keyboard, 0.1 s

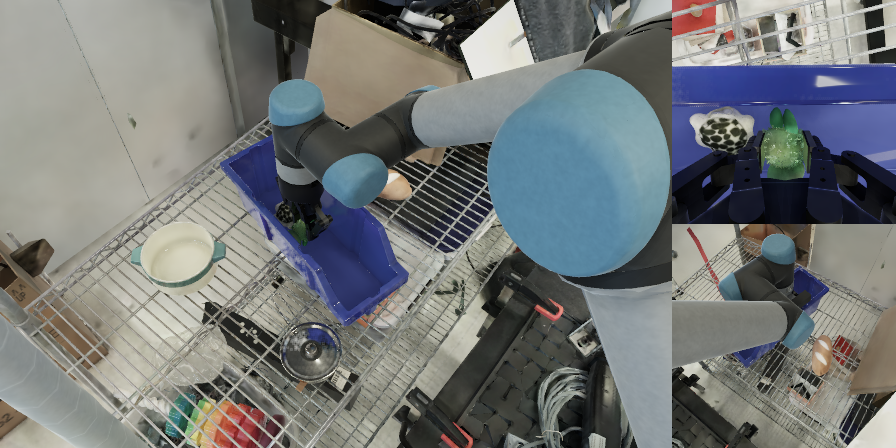R -55 772 555, 0 100 0, 61 0 -79, 32. Camera 825, 0 81 59, 100 0 0

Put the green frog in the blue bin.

> x14
